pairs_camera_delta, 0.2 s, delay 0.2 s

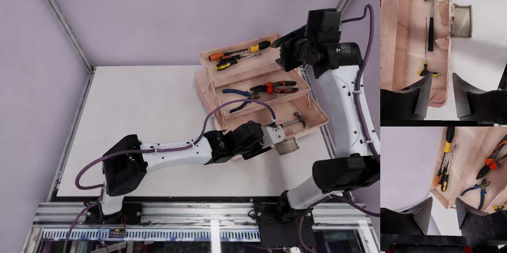R 281 -239 694, 4 -43 90, 47 80 36, 47. L 228 60 777, 73 -8 68, 34 90 -26, 40. Camera 858, -2 -51 -86

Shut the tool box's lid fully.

R: position x=-21 y=+25 z=+104 rotation rx=-13.8 ry=-12.6 rz=+7.1 grip=+1 | L: position x=+2 y=+0 z=-1 rotation rx=-0.1 ry=+0.2 rz=+0.2 grip=-1
